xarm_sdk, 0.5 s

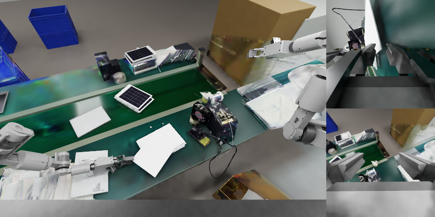R 753 -442 548, 76 1 -65, -1 -100 -2, 74. L 457 193 31, 33 -85 -42, -15 39 -91, 25. Base. Camera 106 0 952, 63 0 -77, 0 -100 0
right.set_servo_cartesian([753.0, -442.2, 548.1, -177.8, -49.6, -2.3])
right.set_gripper_position(850)
left.set_servo_cartesian([456.8, 192.9, 30.9, -114.5, -0.1, -158.4])
left.set_gripper_position(285)
base.move(0.0, 0.0, 0.0)

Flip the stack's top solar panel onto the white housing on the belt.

right.set_servo_cartesian([752.9, -442.4, 548.3, -177.8, -49.7, -2.3])
left.set_servo_cartesian([465.8, 167.4, 31.9, -114.2, -0.1, -158.6])
left.set_gripper_position(272)
